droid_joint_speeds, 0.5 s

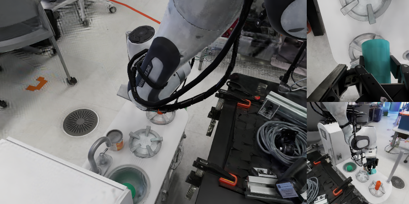R joints 23 60 -26 -108 28 161 76, 582 -96 161, 0 -22 -98, 100 -5 1, 44. Camera 345 430 813, 27 -60 -75, -91 -41 0

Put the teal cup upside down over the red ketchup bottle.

[0.51, 0.43, -0.49, 0.11, -0.22, -0.23, 0.52, 0.96]
